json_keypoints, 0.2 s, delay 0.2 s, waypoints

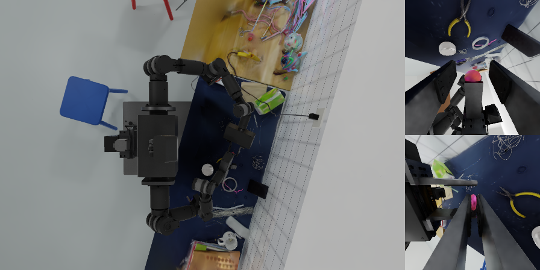R 377 -76 188, 42 46 -78, -20 -79 -58, 5. L 390 -56 170, -20 -79 -57, 88 -40 25, 45. Camera 176 91 1990, 2 -3 -100, 100 -1 2
{"right": {"points": [326.5, -131.0, 281.2, 379.9, -65.7, 194.9, 374.8, -86.0, 180.2]}, "left": {"points": [413.4, 39.0, 239.4, 418.3, -69.4, 178.7, 360.8, -43.1, 162.2]}}

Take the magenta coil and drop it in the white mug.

{"right": {"points": [363.1, -185.8, 263.8, 416.4, -138.6, 166.6, 410.6, -157.3, 156.8]}, "left": {"points": [413.2, 39.0, 239.5, 418.5, -69.6, 178.9, 360.6, -42.9, 162.1]}}
